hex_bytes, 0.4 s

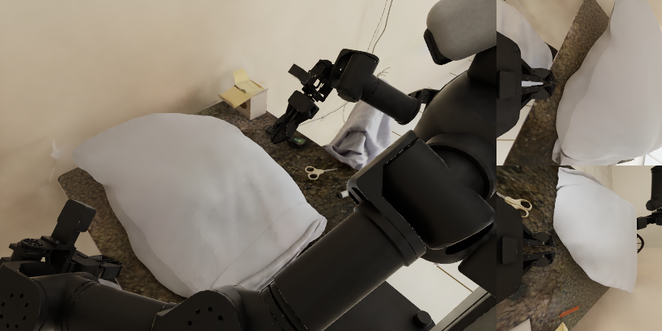R 86 666 785, -61 69 -39, -53 0 85, 7. L -295 688 367, 26 82 51, 89 0 -46, 0. Camera 746, 0 70 71, 100 0 0

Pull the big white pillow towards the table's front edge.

80F7D095987E7C177AFFF7F88088027FA7F97FFFEF
